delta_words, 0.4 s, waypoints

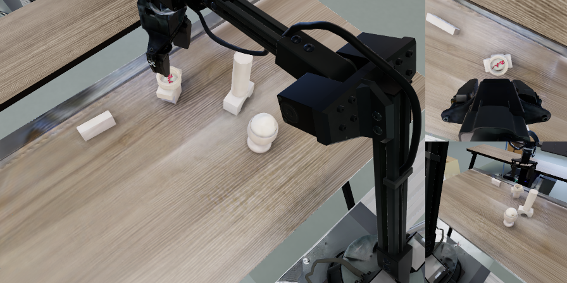R -64 424 373, -2 100 1, 43 0 90, 55. Camera 554, 0 89 46, 100 0 0

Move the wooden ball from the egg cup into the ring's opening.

R right 52 up 23 near 33 tipright 1 open 1
